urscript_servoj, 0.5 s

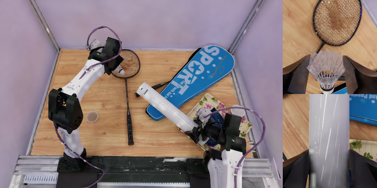R joints -15 27 25 -53 -57 -50, 154 -218 132, 54 71 -45, 80 -60 -1, 64. L joints -23 107 98 -43 -26 -64, 469 163 200, 67 20 -71, 62 -67 40, 55. Camera -162 14 982, 50 0 -86, 1 -100 1
servoj([-0.2699, 0.4750, 0.4346, -0.9291, -0.9956, -0.8760]) # right
rq_move(68) # right
servoj([-0.3990, 1.8683, 1.7078, -0.7518, -0.4500, -1.1232]) # left
rq_move(95) # left

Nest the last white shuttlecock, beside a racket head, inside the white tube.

rq_move(129) # right
servoj([-0.5817, 1.7917, 1.6623, -0.8384, -0.5865, -1.3320]) # left
rq_move(128) # left
